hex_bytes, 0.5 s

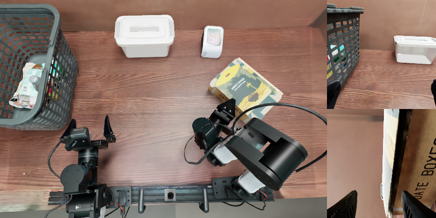R 253 682 255, 61 6 79, -3 100 -5, 51. L -233 594 165, -10 3 99, 99 -2 10, 99. Camera 792, 0 94 33, 100 0 0

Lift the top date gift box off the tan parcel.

81A81E8817FC8037F98CE800800800800800800011
